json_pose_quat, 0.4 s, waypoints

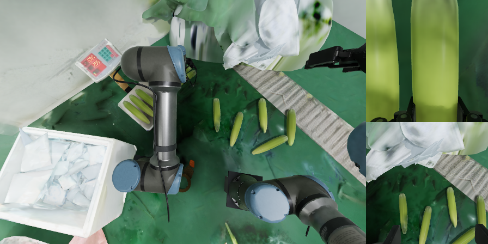R 377 -300 672, 48 2 -88, 1 -100 -2, 88. L 716 190 27, -1 0 -100, -70 -71 0, 47. Camera 77 4 1003, 28 12 -95, 16 -98 -8
{"right": {"position": [0.377, -0.300, 0.672], "rotation": [0.011, -0.969, -0.003, -0.248], "gripper": 0.088}, "left": {"position": [0.716, 0.190, 0.027], "rotation": [0.001, 0.926, -0.378, -0.003], "gripper": 0.047}}

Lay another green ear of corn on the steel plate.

{"left": {"position": [0.716, 0.190, 0.045], "rotation": [0.001, 0.926, -0.378, -0.004], "gripper": 0.022}}
